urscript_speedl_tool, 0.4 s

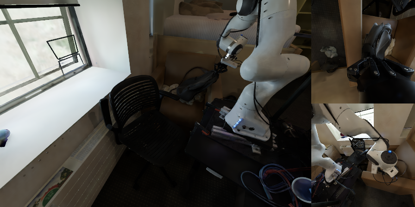R 581 533 1091, -26 96 14, -91 -29 31, 9. Camera 620, 1 64 77, 100 -2 0

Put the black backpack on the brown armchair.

speedl(in_tool([0.001, -0.037, 0.015, -0.09, -0.01, 0.01]), a=5)
rq_move(255)
